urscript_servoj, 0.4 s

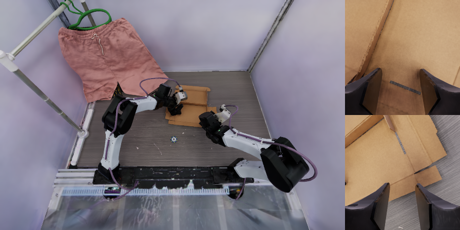R joints 35 74 28 -4 37 63, 287 -199 62, 77 -20 -61, -50 -78 -37, 35. L joints -32 127 82 -1 32 30, 405 -43 21, 20 -76 -61, -97 -25 0, 55. Camera -116 -7 855, 49 1 -87, -1 -100 -1
servoj([0.6039, 1.2898, 0.4825, -0.0635, 0.6495, 1.1068]) # right
rq_move(156) # right
servoj([-0.5665, 2.2228, 1.4331, -0.0262, 0.5671, 0.5208]) # left
rq_move(99) # left

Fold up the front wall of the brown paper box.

servoj([0.5213, 1.3039, 0.5886, -0.3250, 0.4837, 1.5320]) # right
rq_move(153) # right
servoj([-0.5916, 2.2256, 1.4076, -0.0340, 0.5731, 0.5408]) # left
rq_move(100) # left
